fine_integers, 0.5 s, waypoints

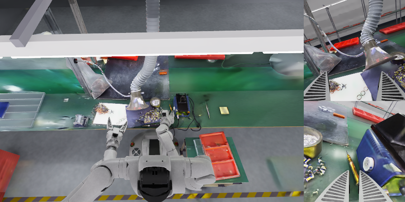R 537 -148 25, 78 -29 -55, -13 -94 32, 21. L 368 263 229, 94 1 -34, -10 -95 -30, 119. Camera -120 -1 1306, 52 1 -86, 0 -100 -2
53725,-14772,2460,24928,453,12494,2148,36844,26276,22886,-23950,3806,-16808,11888

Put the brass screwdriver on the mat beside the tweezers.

54462,-15256,2003,24883,393,12516,2236,36844,26276,22886,-23950,3806,-16808,11892
